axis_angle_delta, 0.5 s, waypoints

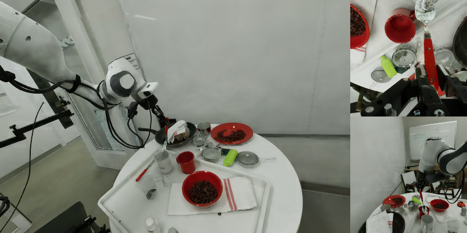R 647 66 280, 33 -18 -93, 46 89 0, 17. Camera 290 -461 566, 57 72 -39, 70 -68 -24

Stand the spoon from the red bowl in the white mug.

position: -1.8 1.0 -7.0; rotation: 0.31 0.86 0.41 0.4; gripper: 0.0
